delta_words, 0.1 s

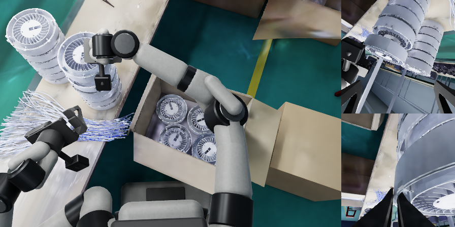R -188 785 462, 1 90 43, -100 1 0, 5. L -275 712 233, -2 62 79, -86 39 -32, 89. Camera 1075, 0 95 32, 100 0 0

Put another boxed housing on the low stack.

R left 2 down 5 tipaway 0 close 5 L close 1
